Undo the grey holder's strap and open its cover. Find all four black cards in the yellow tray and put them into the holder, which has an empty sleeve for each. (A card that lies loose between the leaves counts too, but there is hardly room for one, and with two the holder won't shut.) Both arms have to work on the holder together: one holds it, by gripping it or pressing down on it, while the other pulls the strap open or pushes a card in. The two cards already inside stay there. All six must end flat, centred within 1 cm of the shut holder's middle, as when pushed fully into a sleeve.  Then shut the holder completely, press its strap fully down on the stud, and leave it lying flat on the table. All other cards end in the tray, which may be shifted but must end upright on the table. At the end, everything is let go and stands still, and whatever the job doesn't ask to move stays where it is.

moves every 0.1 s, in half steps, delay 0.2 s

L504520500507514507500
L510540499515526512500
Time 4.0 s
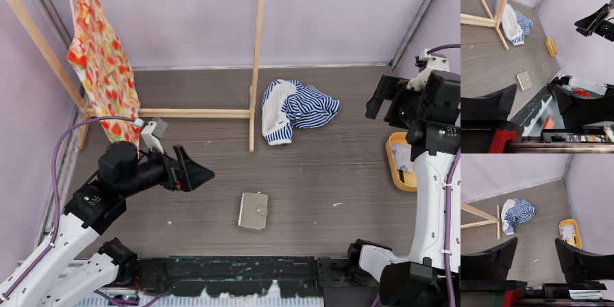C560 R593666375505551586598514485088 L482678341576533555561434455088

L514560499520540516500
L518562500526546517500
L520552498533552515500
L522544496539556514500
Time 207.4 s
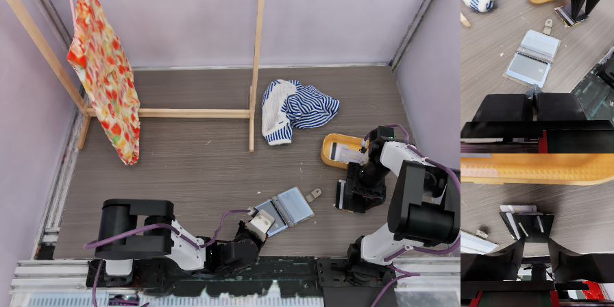C560 R589738342498600501597503475053 L522737323562542566574496433000

R503460508502500498500 L484526496497502514500
R502450504496500500500 L484526496497504514500
R501456506 L484526496497504514500
R503462512 L484526496497504514500
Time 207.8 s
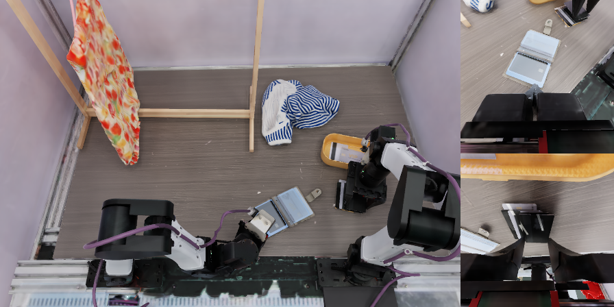C560 R589737342498600503597503475053 L522737323562542566574496433000

R503474512 L484526496497502514500
R503478512 L484526496497502514500
R504478517504500496500 L484526496497502514500
R504480519506500497500 L484526496497504514500
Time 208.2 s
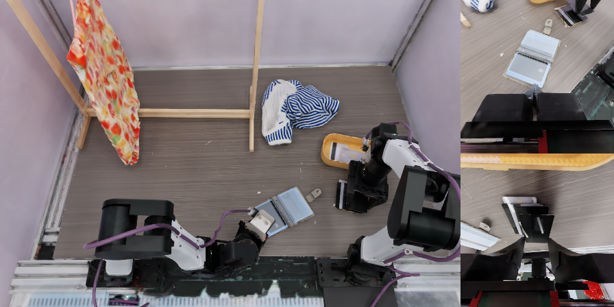C560 R589734340497600499597503475053 L522737323562542566574496433000

R504482519506500497500 L484526496497504514500
R503488514 L484526496497504514500
R501494506 L484526496497502514500
L484526494497502514500
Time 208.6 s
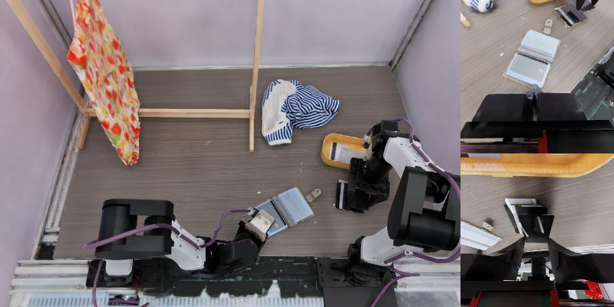C560 R590732343498600502597502475053 L522738323562542566574496433000

L484526496497502514500
L484526496497504514500
L484526496497504514500
R494470501500498500500 L484526496497504514500
R488438501500492498500 L484526496497504514500
R468440501501476494500 L484526496497502514500
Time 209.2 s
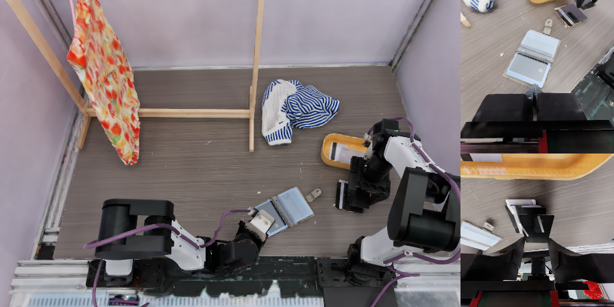C560 R590731343499600502597502475053 L522738323562542566574496433000

R448458497499462490500 L484526496497502514500
R435488485491452489500 L484526496497502514500
R436502481487450487500 L484526496497504514500
R441504488489452485500 L484526496497504514500
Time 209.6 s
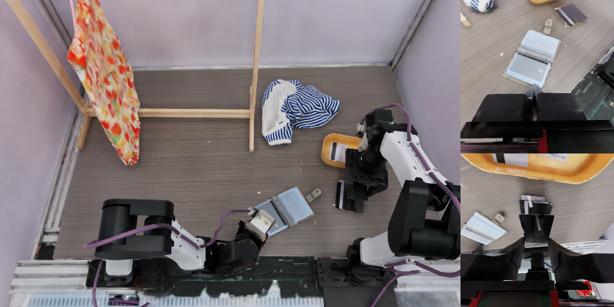C560 R585723345502600505599499488053 L522737323562542566574496433000

R444506494492450483500 L484526496497504514500
R444506496494450483500 L484526496497502514500
R444506498494448483500 L484526496497502514500
R444504498494448481500 L484526496497504514500
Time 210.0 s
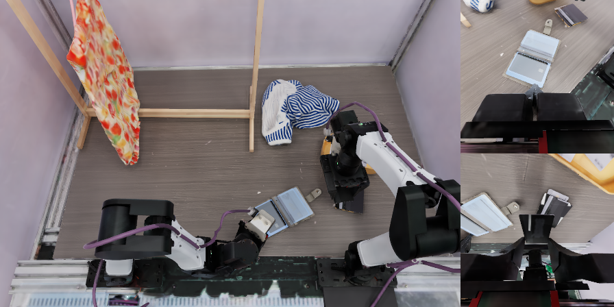C560 R572723343508600503598492518053 L522738323562542566574496433000

R446504501494448481500 L484526496497504514500
R445504503494448481500 L484526496497504514500
R448504501494448481500 L484526496497502514500
R450510499494446479500 L484526494497502514500
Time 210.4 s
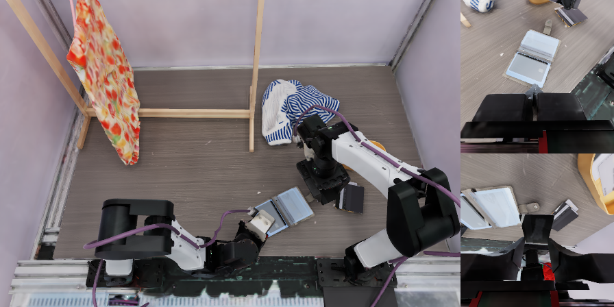C560 R562722343513599505589486543053 L522737323562542566574496433000

R452514497494444479500 L484526496497502514500
R455532491494460483500 L484526496497504514500
R459542490495476487500 L484526496497504514500
R465546492497488492500 L484526496497504514500
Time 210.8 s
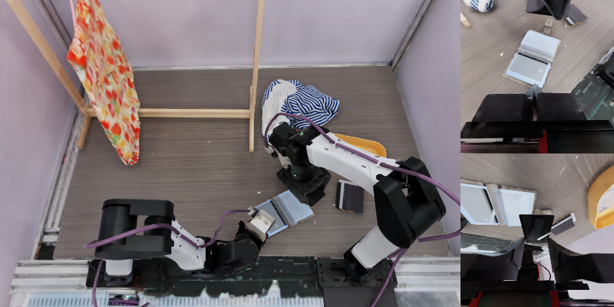C560 R553723343518598508575481563053 L522737323562542566574496433000

R468546495500496496500 L484526496497502514500
R472542495 L484526496497502514500
R478540496 L484526496497502514500
R485538492 L484526496497504514500
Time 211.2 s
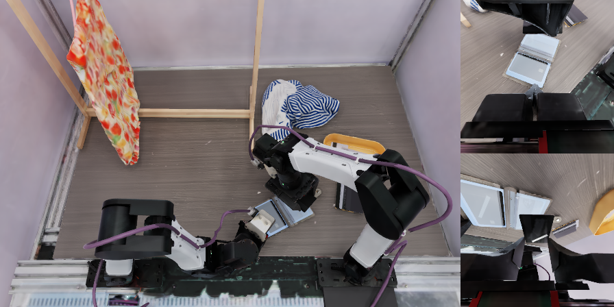C560 R548728341521597506569480570053 L522737323562542566574496433000

R491536491 L484526494497504514500
R493534487 L484526496497504514500
R494532483497500494500 L484526496497504514500
R494532481497500494500 L484526496497504514500
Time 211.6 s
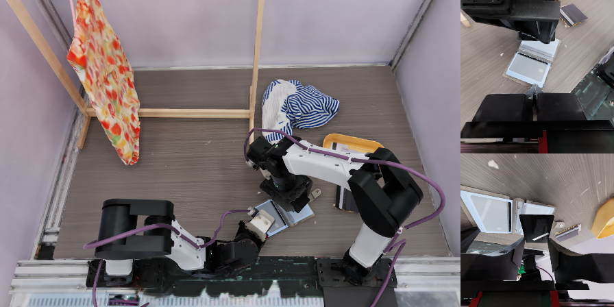C560 R545730341520598508569480569053 L522737323562542566574496433000

R494532481497500494500 L484526494497502514500
R497528486496500496500 L484526494497502514500
R503524488 L484526496497502514500
R505522490 L484526496497504514500
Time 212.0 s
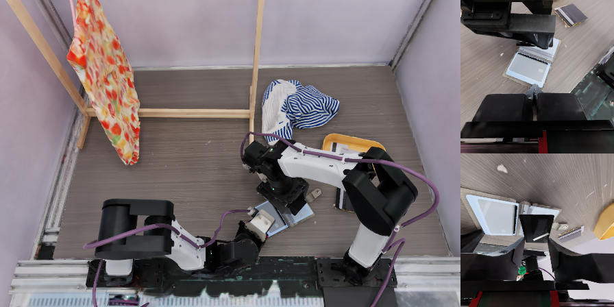C560 R542732339520598508569480569053 L522737323562542566574496433000

R507520491497500494500 L484526496497504514500
R507520489497500494500 L484526496497504514500
R507520489497500494500 L484526494497504514500
R507518491 L484526494497502514500
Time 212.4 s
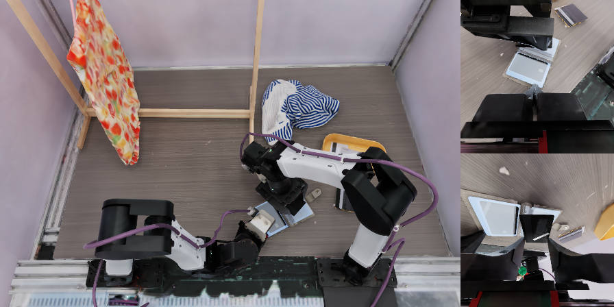C560 R542732340520598508569480569053 L522737323562542566574496433000

R509514493 L484526496497502514500
R506508497 L484526496497502514500
R504502498 L484526496497504514500
L484526496497504514500
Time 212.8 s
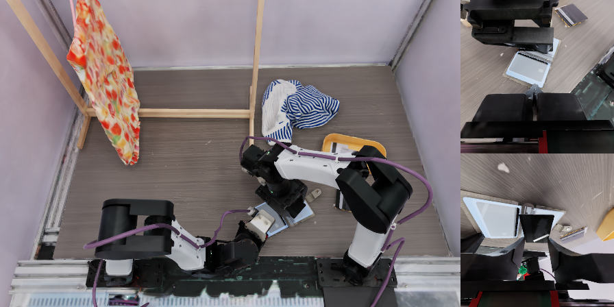C560 R543735338522597507569479569053 L522737323562542566574496433000

L484526496497504514500
L484526496497504514500
R498502498 L484526496497502514500
R496504498502498502500 L484526494497502514500
R492506497 L484526494497502514500
R492508499504498502500 L484526496497504514500
